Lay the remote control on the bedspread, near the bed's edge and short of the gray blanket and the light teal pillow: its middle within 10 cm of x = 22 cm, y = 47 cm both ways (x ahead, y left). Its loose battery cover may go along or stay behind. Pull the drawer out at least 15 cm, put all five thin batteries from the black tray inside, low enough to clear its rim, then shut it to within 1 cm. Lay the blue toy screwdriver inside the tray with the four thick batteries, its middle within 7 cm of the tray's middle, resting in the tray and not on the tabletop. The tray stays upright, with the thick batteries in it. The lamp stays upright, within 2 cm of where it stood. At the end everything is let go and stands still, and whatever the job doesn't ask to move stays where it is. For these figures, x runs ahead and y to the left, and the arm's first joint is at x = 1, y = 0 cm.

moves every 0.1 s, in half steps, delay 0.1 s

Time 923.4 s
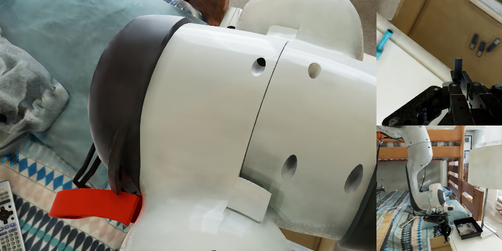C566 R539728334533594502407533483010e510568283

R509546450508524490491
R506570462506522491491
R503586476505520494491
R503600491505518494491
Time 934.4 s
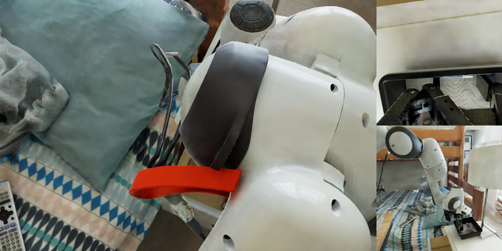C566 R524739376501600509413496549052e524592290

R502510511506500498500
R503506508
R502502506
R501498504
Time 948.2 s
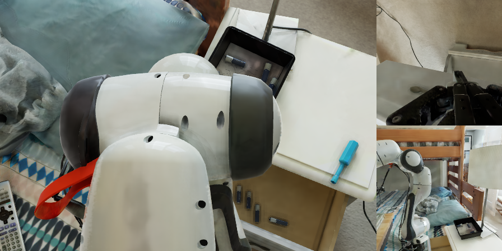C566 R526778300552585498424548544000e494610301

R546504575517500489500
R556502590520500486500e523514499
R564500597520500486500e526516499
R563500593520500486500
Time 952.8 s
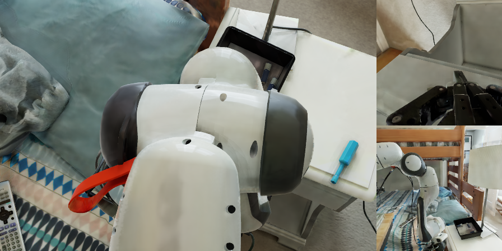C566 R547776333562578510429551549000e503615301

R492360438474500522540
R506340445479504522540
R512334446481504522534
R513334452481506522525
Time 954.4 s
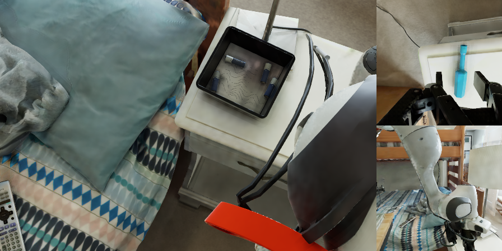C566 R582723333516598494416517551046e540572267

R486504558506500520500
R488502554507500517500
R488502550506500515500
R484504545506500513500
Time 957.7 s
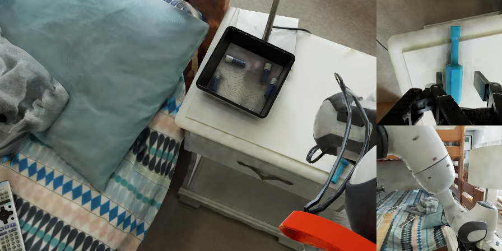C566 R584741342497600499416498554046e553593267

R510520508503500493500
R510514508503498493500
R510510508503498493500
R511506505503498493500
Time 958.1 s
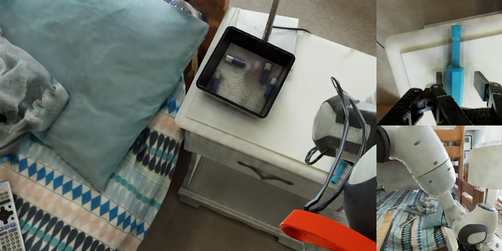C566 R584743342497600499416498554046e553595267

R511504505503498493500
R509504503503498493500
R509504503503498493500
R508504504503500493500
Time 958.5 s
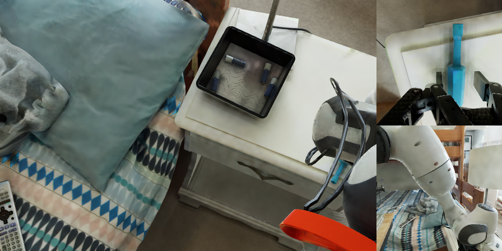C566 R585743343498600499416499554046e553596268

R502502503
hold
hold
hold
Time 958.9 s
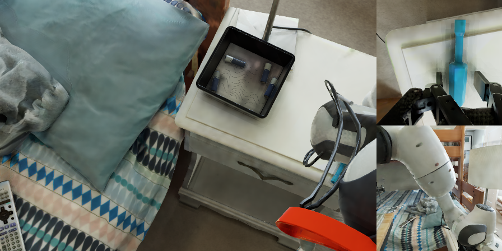C566 R585744343500600500416500554046e553596268

hold
hold
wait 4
R498498497500500500460
R499498498500500500460
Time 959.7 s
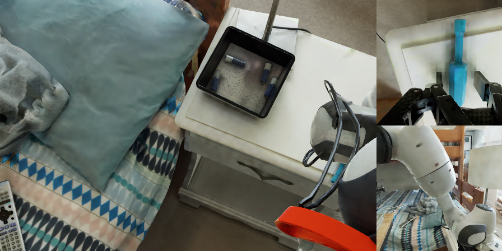C566 R585744343500600500416500554045e553596268

R501498497500500500460
R501496497500500500467
R501496497500500500477
R501496497500500500478
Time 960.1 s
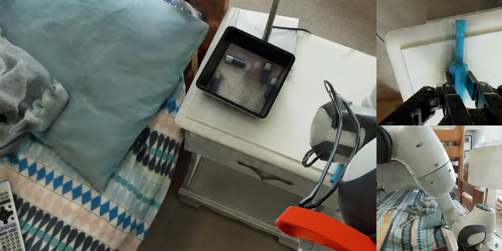C566 R585744343500600500416500554023e553596268

R499482498500500500478
R497466499500500500478
R491436501
R487410502
R481390501
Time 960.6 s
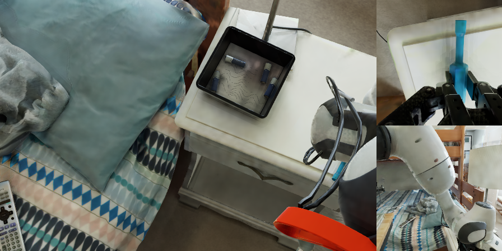C566 R585740344501600501416501554023e552592268

R478380496
R479412487495500503490
R482444484493500505490
R484476484495500506490
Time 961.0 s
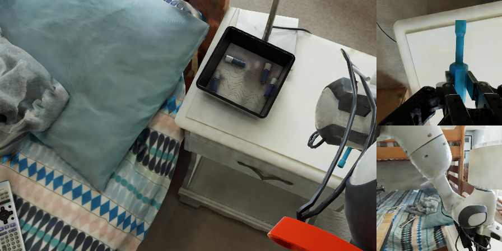C566 R585725346503600502416501554023e550583264

R487494487495502506490
R489498491497502507490
R491498494497502507490
R493496497
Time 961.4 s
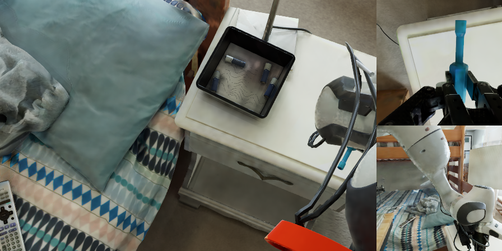C566 R583724344502600501416501554023e549580263

R496496501
R499496503
hold
R504498502
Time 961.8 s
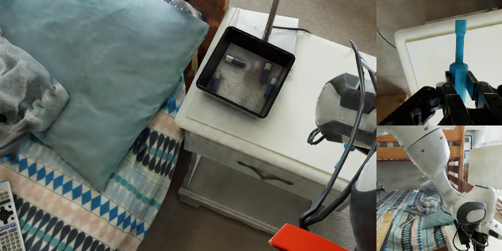C566 R582724344500600500416500555023e550580263

R504500502
R504500502
R504500502
R504500502
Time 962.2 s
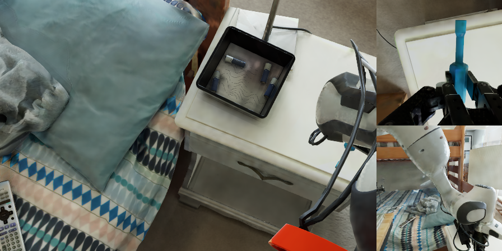C566 R582723344500600500416500554023e550580263

hold
hold
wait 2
R477496516502484499490
R454492532503468498490
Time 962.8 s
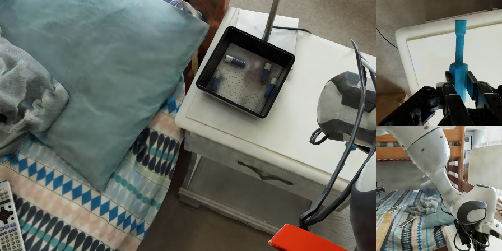C566 R583723344500600500415500553023e550580263

R436486544504456495490
R425486546504450495490
R421484544503448493490
R423482543504448492490
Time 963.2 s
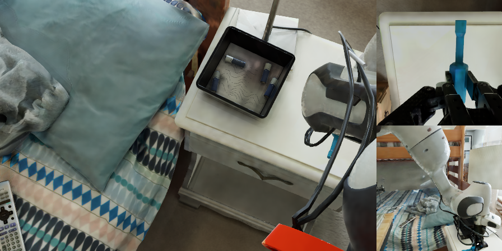C566 R574721351500600503406499535023e548580264

R425482539504448492490
R425482539504446492490
R428484540504446492490
R426486541504446492490
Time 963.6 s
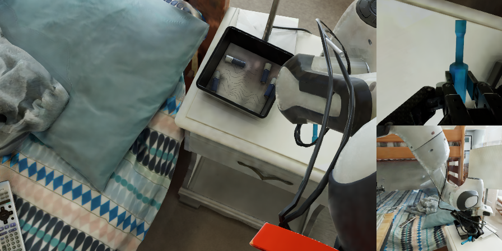C566 R562718359500600505400500509023e546579267

R426488544504450492490
R422494546504454492490
R428498544503460493490e474502530
R428504547503462493490e475510534
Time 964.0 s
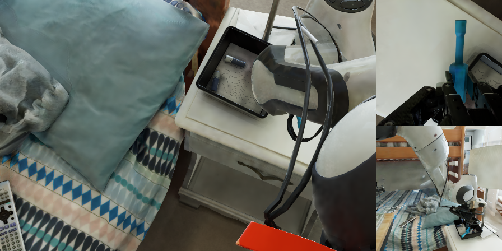C566 R553716365501600508401502487023e544579269

R427506552503462493490
R435508554504464495490
R432514561504462495490
R432520563507460495490
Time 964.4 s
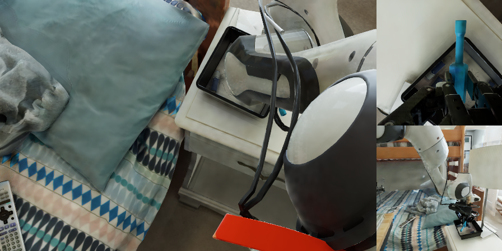C566 R540715372501600509406504467023e540579274

R441524559507466495490
R449548557505472497490
R457570554503478498490
R468576549503482498490
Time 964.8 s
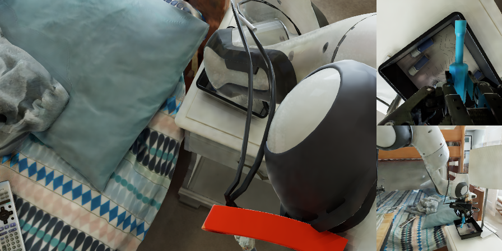C566 R531717379501599511413506452023e537583278

R481584540503488498490
R493582532503494498490
R499574527505496497490
R501562526505498497490
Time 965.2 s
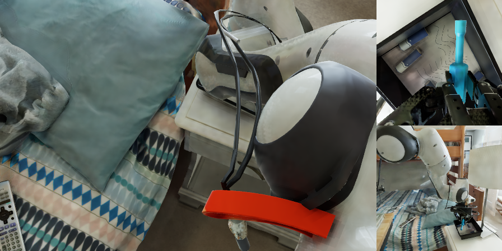C566 R527726382500600510415505447023e537591282

R501546526505498497490
R500538524507498495490
R499534523507496495490
R497534521507496495490
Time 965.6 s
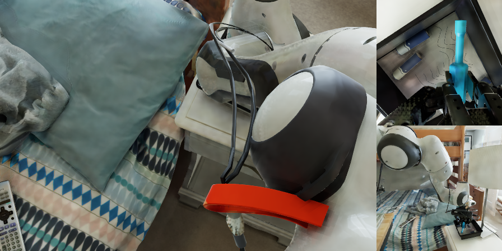C566 R528732383500600509415505447023e537596284

R496536519506498498490
R496532519506498498490
R496532519506498498490
R498532518508498497490
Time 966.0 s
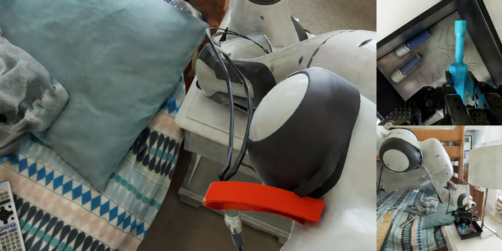C566 R528734384500600509415505447023e536599285

R497528517508496497490
R495524518508496497490
R495518518508496497490
R495516518508498497490
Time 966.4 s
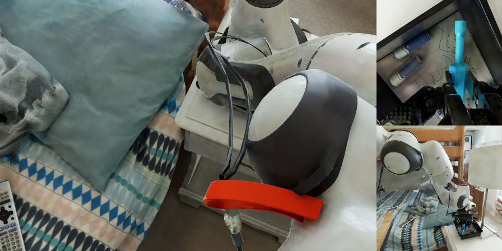C566 R528736384500600509415505447023e536600286

R495514518508498497514
R494516516508498497514
R495514513506498498514
R496512508503500498507
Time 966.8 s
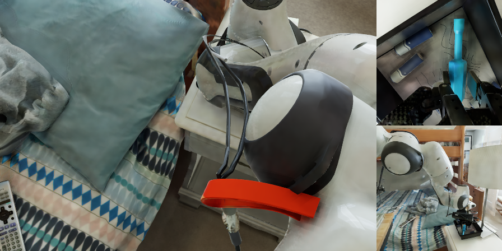C566 R528737385501599511416507446033e536601286

R499506506
hold
hold
R502496499
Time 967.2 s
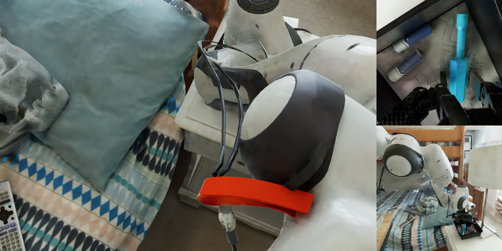C566 R527738386501599512416508446037e535602287

R501498497
R499498496
R499498496
R499498496
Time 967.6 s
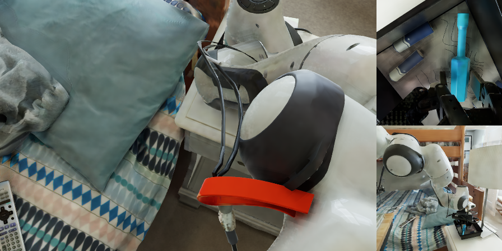C566 R527738387502599512416508446037e535602287

R499498496
R499498496
R499498496
R500474493
R499452491
R498414482
R494382473
R491366451500500500524
R489362427500500500524
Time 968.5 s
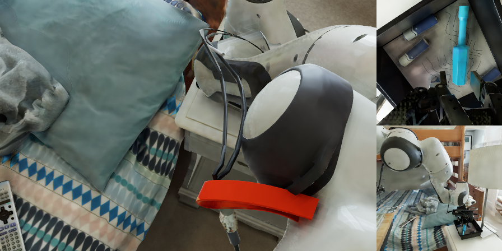C566 R527729388502599515416510446038e535596285

R483370400502500499521
R477378388506500498512
R479414405
R486446427
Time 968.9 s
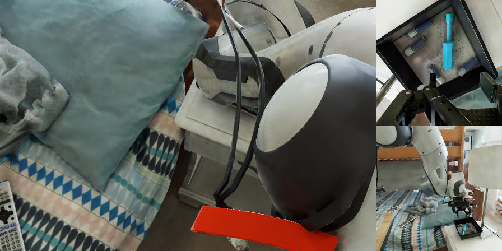C566 R525712381503598519416512447060e536579277

R492472452
R494484473
R495492486
R497496495
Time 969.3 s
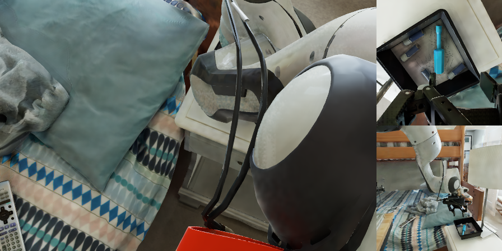C566 R524707374504598519416513447061e534571272

hold
R501500504
R502500506
R502500506
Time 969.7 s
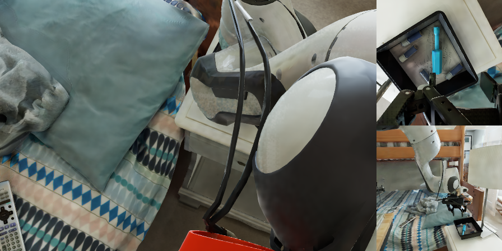C566 R524706372503598519416513447061e534570271

R502500506
R502502506
R502502506
R502502506
R502502506
R501502504
R499502503
R499504503
R498504501
R498504501
R498504501
R498504501
R498504501
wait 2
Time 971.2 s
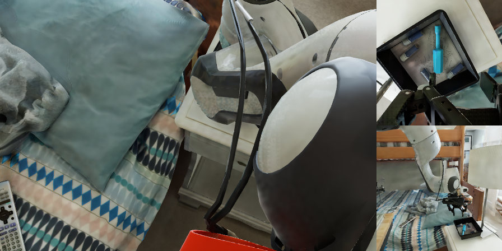C566 R524706373503598519416513447061e535571271

hold
hold
hold
hold
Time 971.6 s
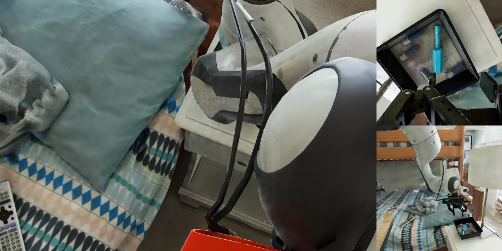C566 R524706373503598519416513447061e535571272

done
